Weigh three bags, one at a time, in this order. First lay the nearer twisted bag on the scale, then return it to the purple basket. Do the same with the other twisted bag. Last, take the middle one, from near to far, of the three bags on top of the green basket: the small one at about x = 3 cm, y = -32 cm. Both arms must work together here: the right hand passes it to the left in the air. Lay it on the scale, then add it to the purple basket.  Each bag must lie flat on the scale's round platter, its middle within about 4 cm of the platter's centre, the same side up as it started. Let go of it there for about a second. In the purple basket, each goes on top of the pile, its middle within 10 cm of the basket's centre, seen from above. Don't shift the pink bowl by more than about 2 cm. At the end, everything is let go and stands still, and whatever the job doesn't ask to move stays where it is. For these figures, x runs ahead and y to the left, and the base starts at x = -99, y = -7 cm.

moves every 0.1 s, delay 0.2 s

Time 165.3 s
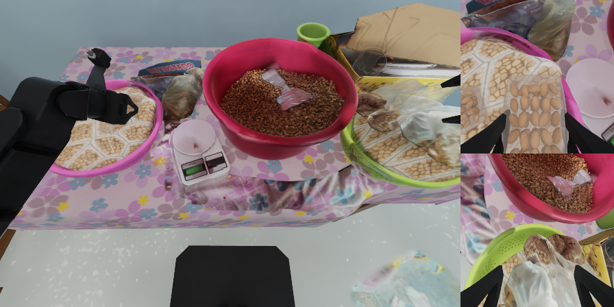C560 R603566316444574538516465592070e646535230 L437592337512575565598503479049e389578244

L546500483504492497500
L541502482503493497500e528519510
L539509482503493497500e529519506
L538513483503494499500
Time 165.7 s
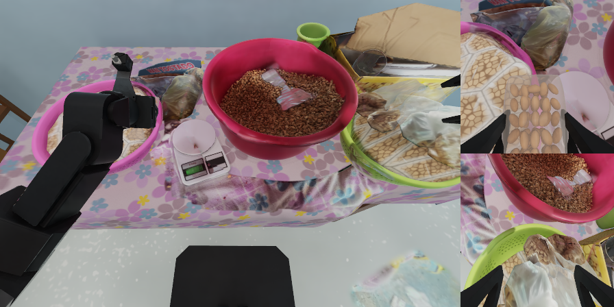C560 R603566316444574538516465592070e646535230 L452592332501571570600501498049e403590249

L536514485501496497500
L528526488500497498500
L518534495502496500500
L513537495499497500500
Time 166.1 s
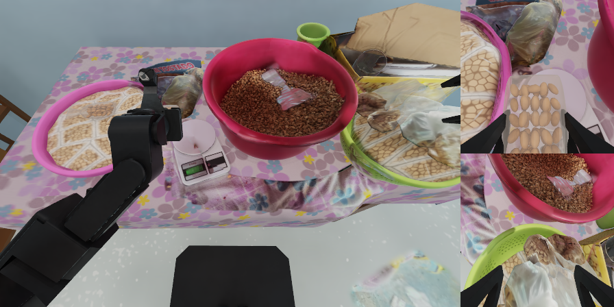C560 R603566316444574538516465592070e647535230 L464594328496565576600500506049e413597250

L510540500497498501500
L506539508
L505542507497499501500
L506541509494499500500e515507495
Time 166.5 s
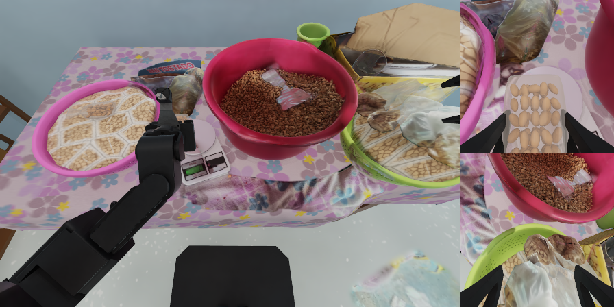C560 R603566316444574538516465592070e646535230 L468605330494562578600500508049e419601246

L505538512491499500500e516505502
L504531515493498500500
L499518511496498501500
L499512512496498500500
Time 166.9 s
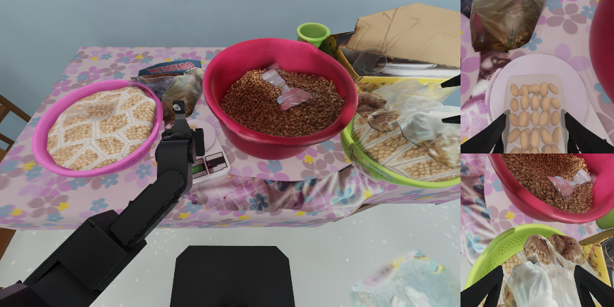C560 R603566316444574538516465592070e647535230 L471617333495567574600500506049e423603246

L501512512495498500500
L501512512495498500500
L501511510496499500500
L500510507497499500500
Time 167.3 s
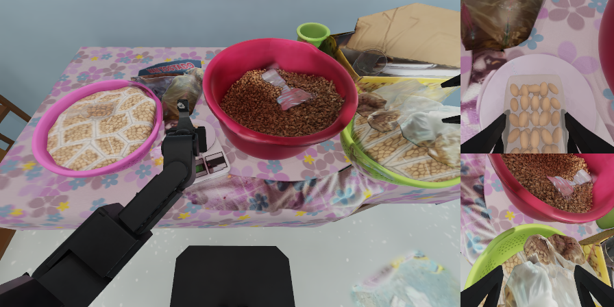C560 R603566316444574538516465592070e647535230 L472621337494570571600501507049e425603249

L500509506497498500500
L500508506497498500500
L501507507497499499500
L501508507496499499500
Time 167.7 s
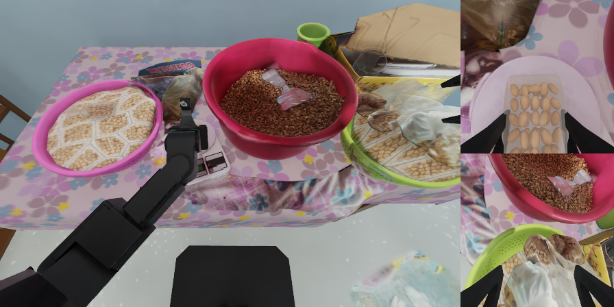C560 R603566316444574538516465592070e647535230 L472624340494572569600501507049e426602252

L499507505
L500505503
L500505500
L500504500
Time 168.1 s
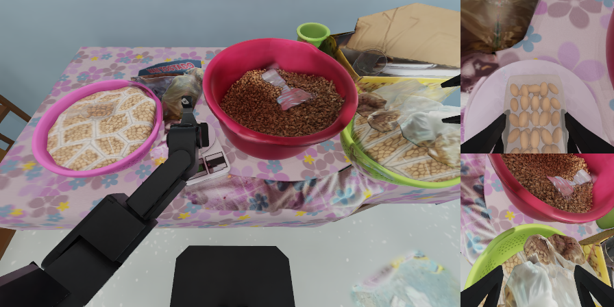C560 R603566316444574538516465592070e647535230 L472625342494574567600501507049e427602254

L500504500
L500503500
hold
hold
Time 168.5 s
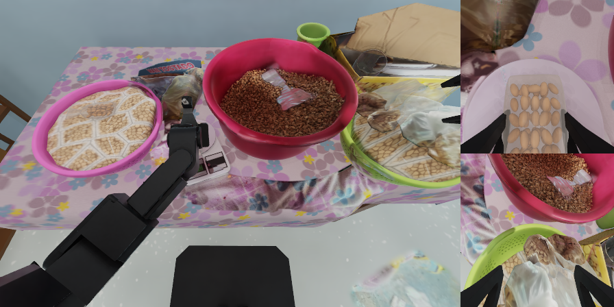C560 R603566316444574538516465592070e647535230 L472626342494574567600501508049e428602254

hold
hold
L500500499500500500524
L500500500500500500524
L500499500500500500515
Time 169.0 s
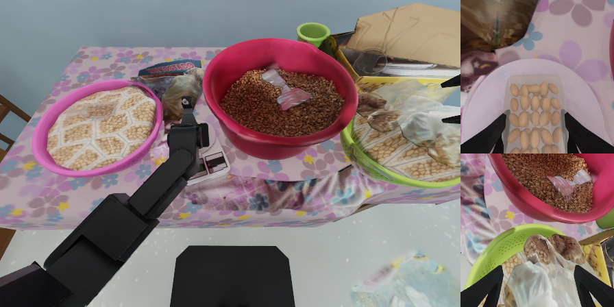C560 R603566316444574538516465592070e647535230 L472626342494575566600501508053e428602254

hold
hold
hold
hold
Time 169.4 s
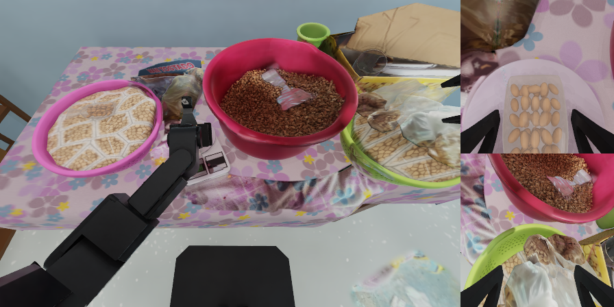C560 R603566316444574538516465592070e647535230 L472626342494574566600501508071e428602254

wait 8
L501499500500500500495
L501499500500500500495
L500499500500500500492
L499499500500500501492
L499499500500500501492
L499499500500500500492
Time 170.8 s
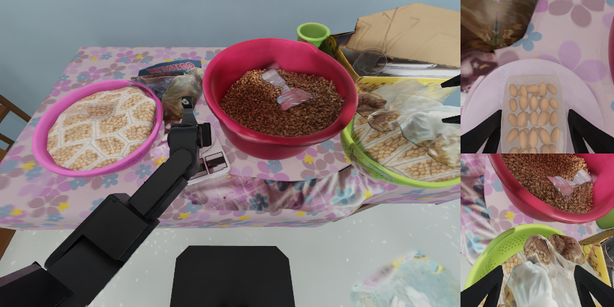C560 R603566316444574538516465592070e647535230 L472626342494574567600500508060e428602254

L499499500500500500492
L499499500500500501492
L499499500500500500492
L499499500500500500492
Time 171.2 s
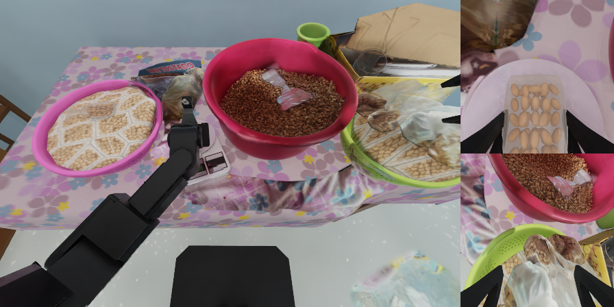C560 R603566316444574538516465592070e647535230 L472626342494574566600501508053e428602254

L499499500500500500492
L500499500500500500492
L500499500500500500495
L500499500500500500506
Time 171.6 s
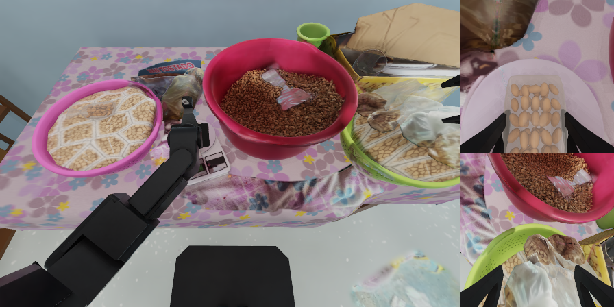C560 R603566316444574538516465592070e647535230 L472626342494574566600501508049e428602254

L498495495501500500500
L498492491503500500500
L496481481507500501500
L495473471510501500500
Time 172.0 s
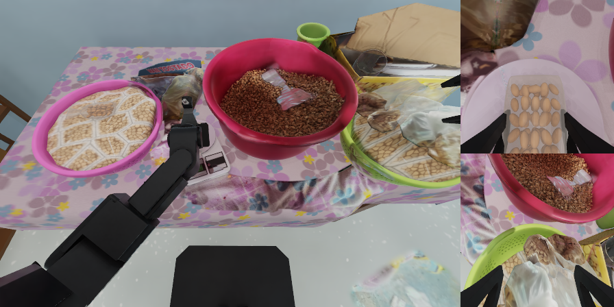C560 R603566316444574538516465592070e647535230 L472626342494574567600501509049e428602253

L496462468510502499500
L496454469508502499500
L497443478505502498500
L496439484502502498500
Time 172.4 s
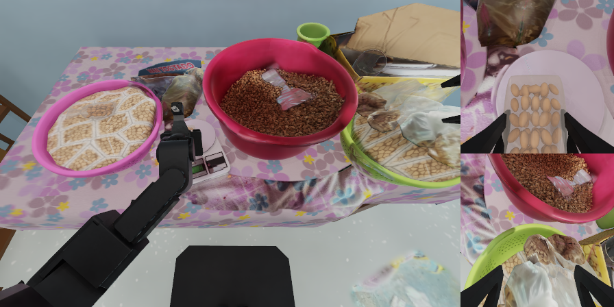C560 R603566316444574538516465592070e647535230 L468618332491568573599502510049e423603245

L494443494502505498500
L488444503502507498500e481484517
L479460508500510499500e467477511
L472469514502512499500
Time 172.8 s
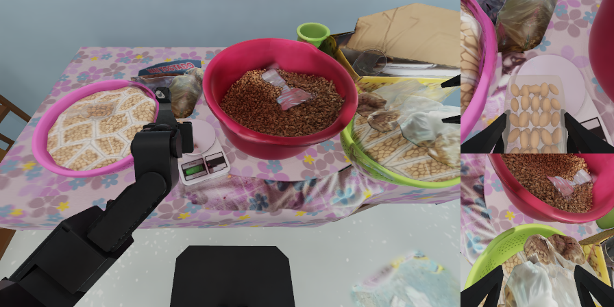C560 R603566316444574538516465592070e647535230 L466601325495571571600502505049e416599247

L462478517502514502500
L462482519501515501500
L472487513502507502500
L469491515501506503500
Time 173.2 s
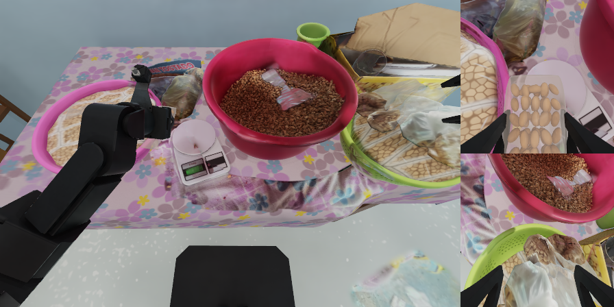C560 R603566316444574538516465592070e646535230 L457594329514574566598498482049e401588249

L474495514498515500500e467463496
L453493516500513504500e460453491
L451493513500513504500
L460500503499514501500
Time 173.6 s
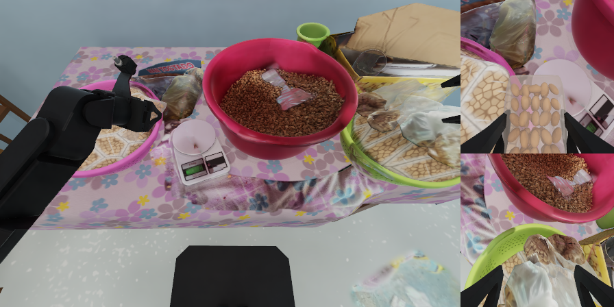C560 R603566316444574538516465592070e646535230 L449592333527574562592498462049e388576246

L460501500500514502500
L458502495499514502500
L459503495499514502500
L460504495499514502500
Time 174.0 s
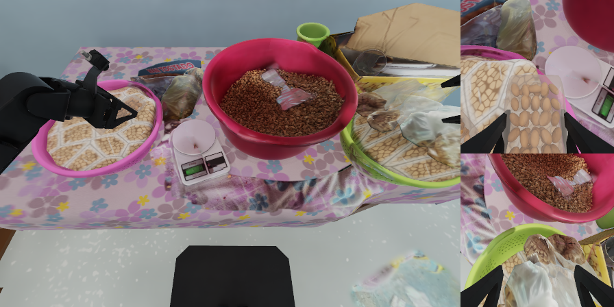C560 R603566316444574538516465592070e646535230 L436591333542574553578499438049e377561241

L461504495499513501500
L462501497500514501500
L463502496499514501500
L463503497499514500500
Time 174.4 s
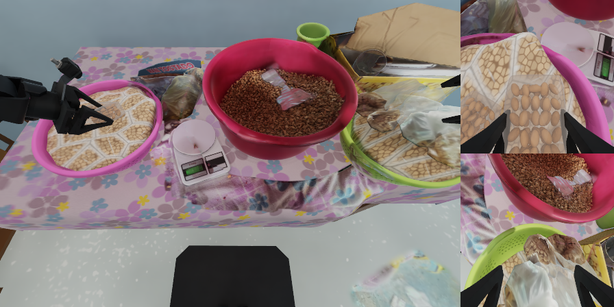C560 R603566316444574538516465592070e646535230 L423592329554574540559500419049e372551239

L462503497499514500500
L466509500499510501500
L476513502500506500500
L490510502500504497500
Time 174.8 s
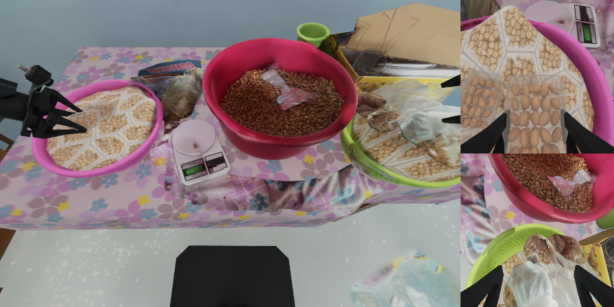C560 R603566316444574538516465592070e646535230 L410594324561575524536500407049e372549243

L495506505
L495506505501500500500
L499508503e503503504
L500508502501501499500e500496504
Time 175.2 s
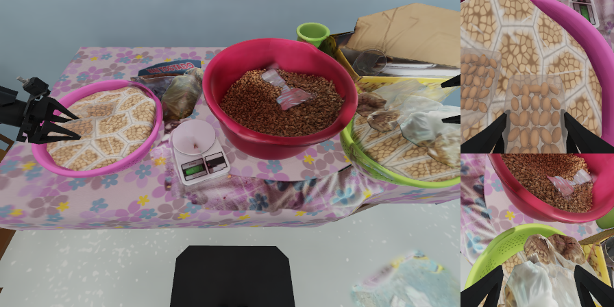C560 R603566316444574538516465592070e646535230 L404600324563576519530499404049e375553247

L500502502
L500498501
L501499502e498492502
L500503501e498491502
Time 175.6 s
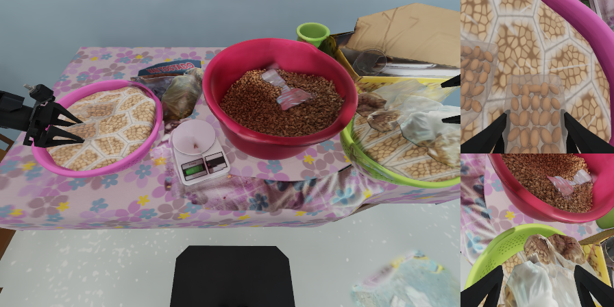C560 R603566316444574538516465592070e646535230 L404603324564575519529499404049e375554248

L500503499
L500500500
L502498501
L502498500e498493502
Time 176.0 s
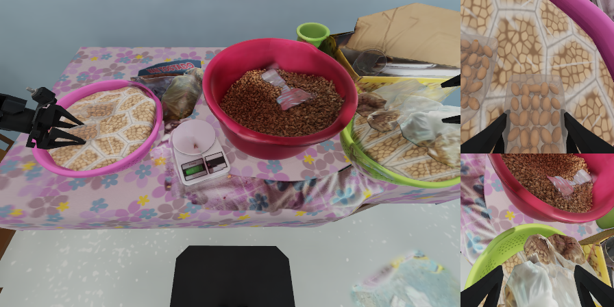C560 R603566316444574538516465592070e646535230 L404605324564574519530499405049e375553248

L503498501e498492502
L501498498
L501497500
L501497501
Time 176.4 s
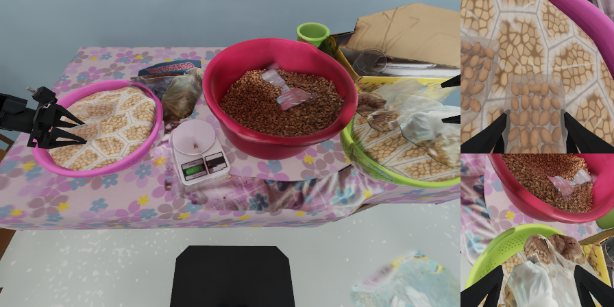C560 R603566316444574538516465592070e646535230 L404605325564574520530499405049e375552248

L501497501
L500498501
L500498501
hold
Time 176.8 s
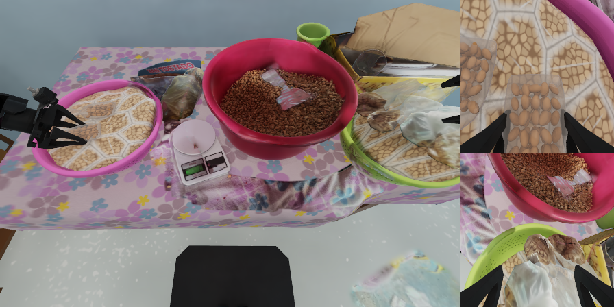C560 R603566316444574538516465592070e646535230 L404605324564574519529500404049e375552248

L500498500
hold
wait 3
L501499500500500500516
L500499500499500500516
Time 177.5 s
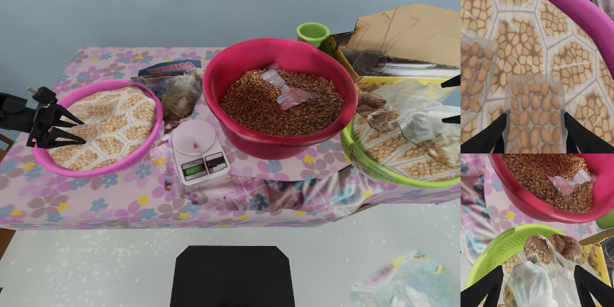C560 R603566316444574538516465592070e646535230 L404605325564575519529500404049e375552248

L501499500499500499510
hold
hold
hold
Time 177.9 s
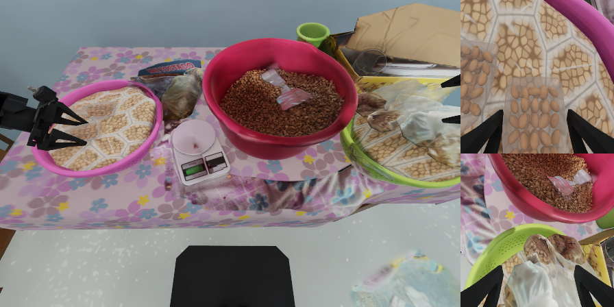C560 R603566316444574538516465592070e646535230 L405605325564574519529500404063e374551249

L499494500
L499488500
L496479503
L498471506500501501500e493467507
L499479519501504502500e502479523
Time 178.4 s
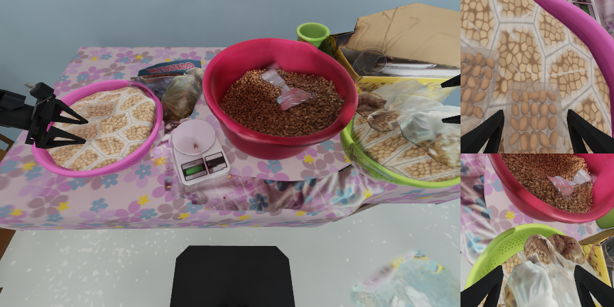C560 R603566317444574538516465592070e646535230 L405601325566573519529499404063e374549250

L502489528500506502500
L509495533500502497500
L510503531499503498500
L503510527498503501500
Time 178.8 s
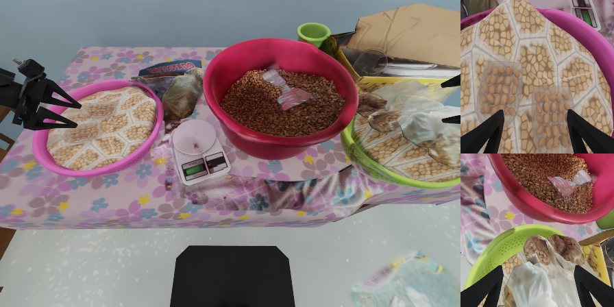C560 R603566316444574538516465592070e647535230 L406593335566573516523501403063e376541260

L508505527499503498500
L509511517
L503516505
L500516501e505492509
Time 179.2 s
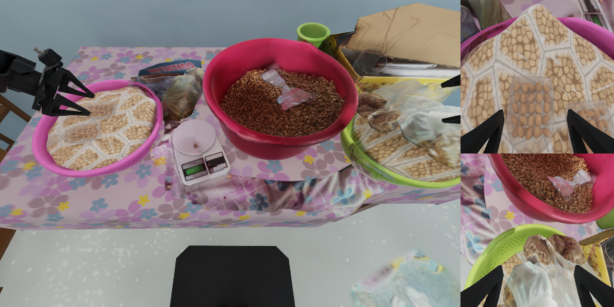C560 R603566316444574538516465592070e647535230 L408596343567573513518501402063e381537272

L499515500e505491509
L495512499498500504500
L498505502
L499504502
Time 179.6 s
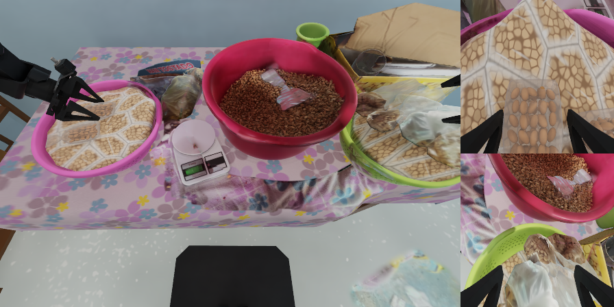C560 R603566317444574538516465592070e646535230 L408602344566574512518500402063e384535276

L500507501e504495506
L500510500e505495508
L498509499
L498504501
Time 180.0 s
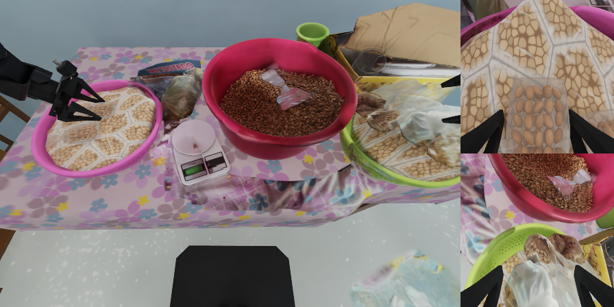C560 R603566317444574538516465592070e647535230 L409604344567573513518500402063e384535276

L501502501
L501502501
L502501501
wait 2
L502501501
hold
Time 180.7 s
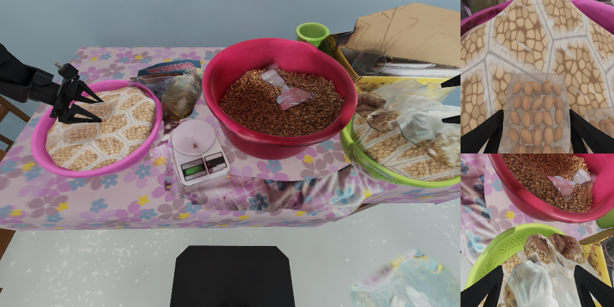C560 R603566317444574538516465592070e646535230 L408605344566574513519500402063e384534277

hold
hold
hold
hold
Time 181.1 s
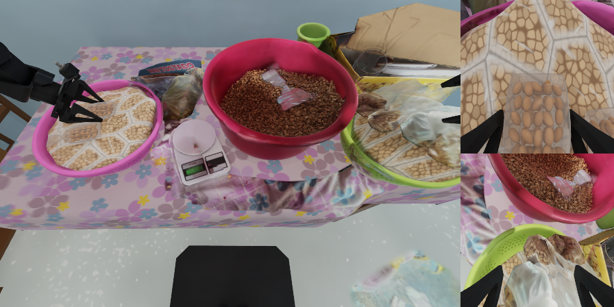C560 R603566317444574538516465592070e646535230 L409605345567574513519500402063e385534278

hold
L499500499499500500495
L499500500499500500495
L499500499499500500492
L500499499500500500492
L499498499500500500492
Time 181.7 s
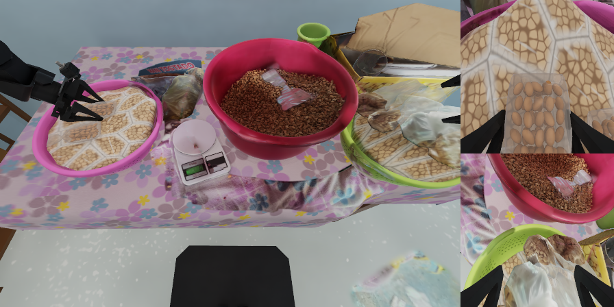C560 R603566317444574538516465592070e646535230 L409605345566574513519500402057e385534278

L500499498500500500492
L500498499500500499492
L499499498500500499492
L498500498500500500492
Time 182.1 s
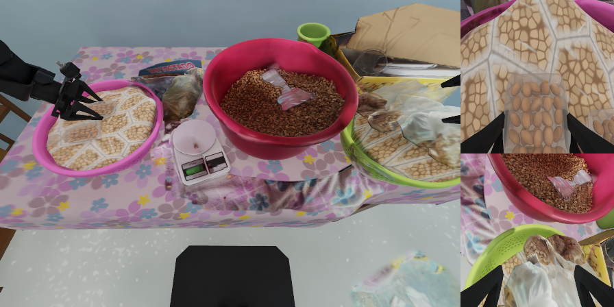C560 R603566317444574538516465592070e646535230 L409605345566574513519500402051e385534278

L500499499500500500495
L500499499500500500506
L501492499
L502486499
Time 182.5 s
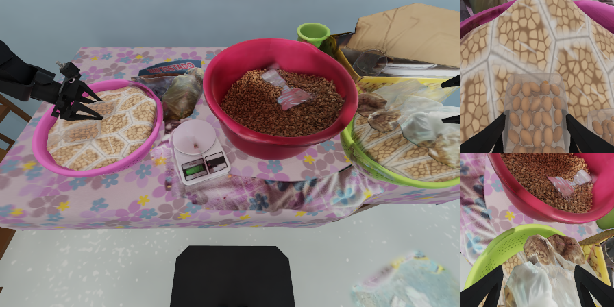C560 R603566317444574538516465592070e646535230 L409605345566574513519500402050e385534278

L504473500
L506459503
L505461505503501499500e494479495
L503466508504501499500e496477499
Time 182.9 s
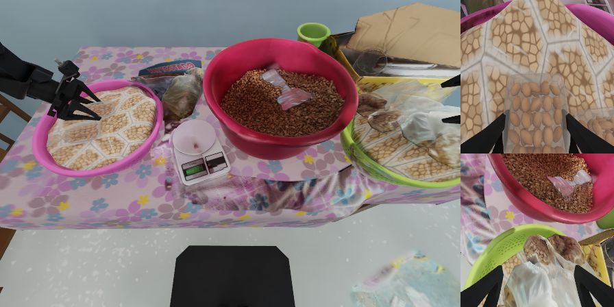C560 R603566317444574538516465592070e646535230 L410601343565575509519495402050e384532277

L500482503
L501491501
L500495500
L500495500
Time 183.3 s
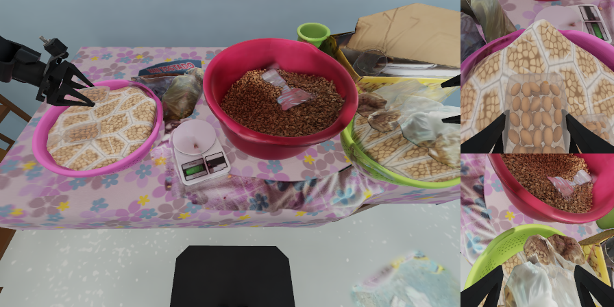C560 R603566317444574538516465592070e646535230 L411592345566574512519499402050e383528276

L500494500
L500494501
L501496501
L500497500
L500497501
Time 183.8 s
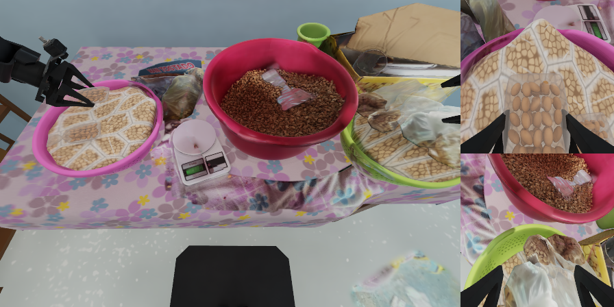C560 R603566317444574538516465592070e646535230 L411592345566574512518499402050e382528276

L500497501
L500497501
L500497501
L500498501
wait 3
L502498500500497500500
L504498499500495500500
L507503495500492500500
L512505492499488499500
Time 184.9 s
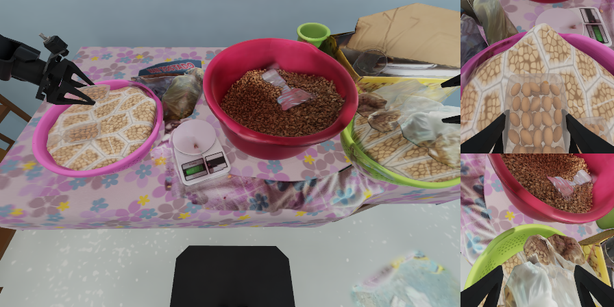C560 R603566317444574538516465592070e646535230 L412590346566574514521500402050e381528274

L515509485497487502500e485492476
L521508484497486501500e485492474
L526507480497488502500
L532501485499486498500
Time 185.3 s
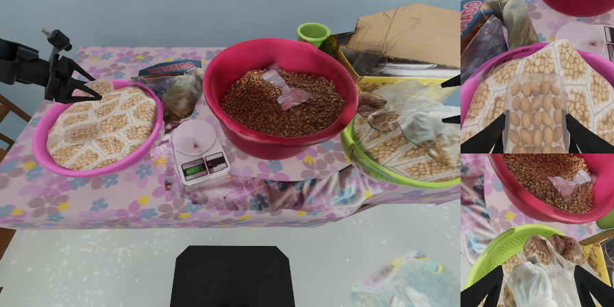C560 R603566317444574538516465592070e646535230 L415591346558575531546501411050e376526265

L532502483499487499500
L532502483499487499500
L532501484499487498500
L533501484499487498500
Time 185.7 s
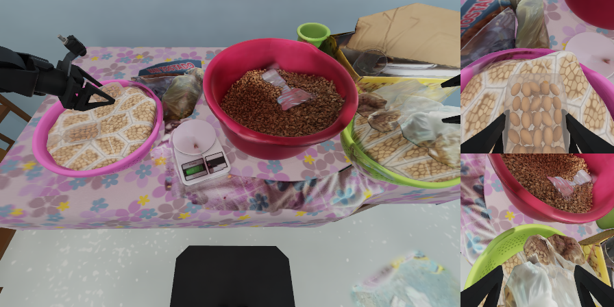C560 R603566317444574538516465592070e646535230 L422590345549574546567502425050e372525258

L531501485499486498500
L532500485499486498500
L533499486499486498500
L537499486499487497500
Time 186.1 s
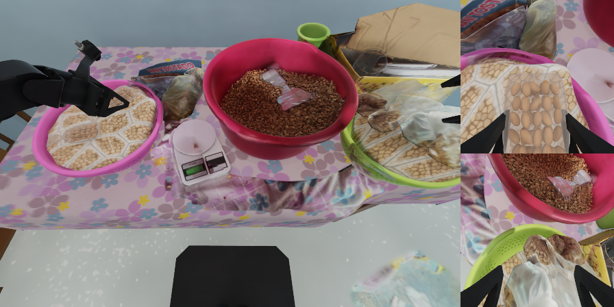C560 R603566317444574538516465592070e646535230 L430591342534574557584502446050e372527256

L546500483501488497500
L549502480501488497500
L552503477501491497500e521536528
L551504477502493497500e526539530
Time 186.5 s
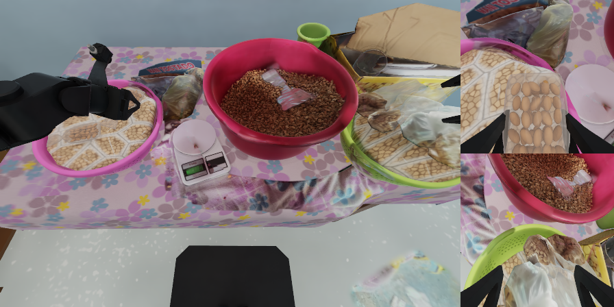C560 R603566316444574538516465592070e646535230 L440591338514573567597503476050e376534263

L544506478502494495500
L542507481502494497500
L539514480502492498500
L539515482500497498500
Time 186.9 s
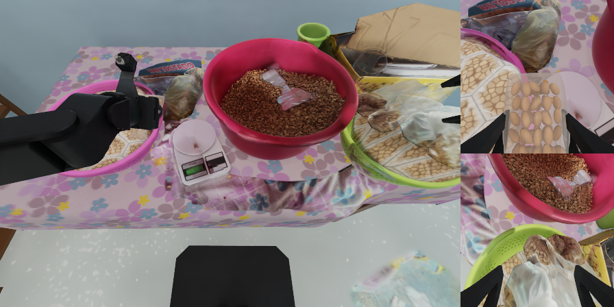C560 R603566317444574538516465592070e646535230 L452590333505569572600502490050e385545274

L530523488501499498500
L520529496504497499500e524540499
L514534494500496500500
L510537501498497500500
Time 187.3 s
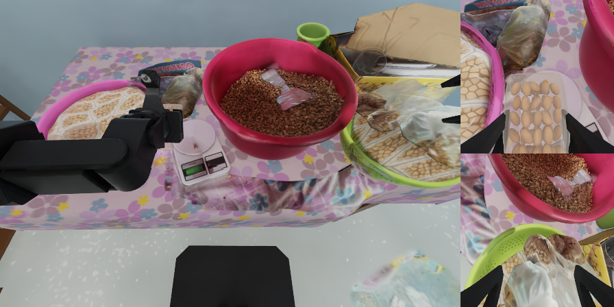C560 R603566316444574538516465592070e646535230 L464595329502564577600501497050e397556283

L505534511
L500537512499496501500
L503540514495497501500e513529485
L504533519495497501500e514523490
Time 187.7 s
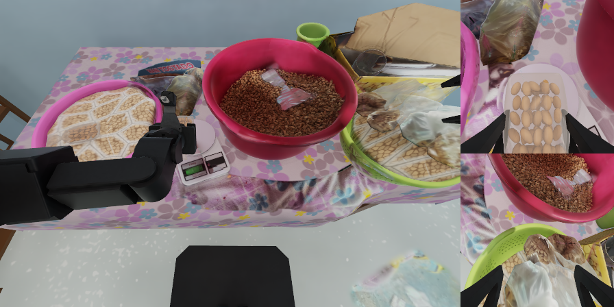C560 R603566317444574538516465592070e646535230 L469608329502563577600500497050e403568280

L500528520496495501500
L499519511496497501500
L499514510496498501500
L501514510495499500500
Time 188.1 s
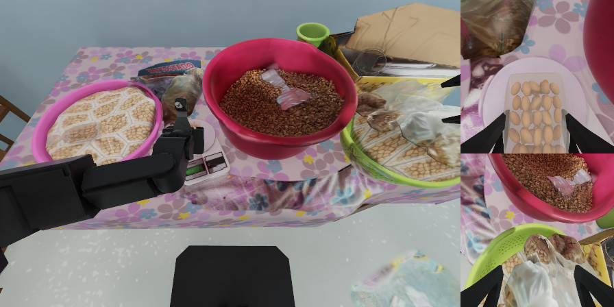C560 R603566317444574538516465592070e646535230 L472618336501567574600500498050e407575277

L501513512496498500500
L500509512497497500500
L501507511497498500500
L501505510
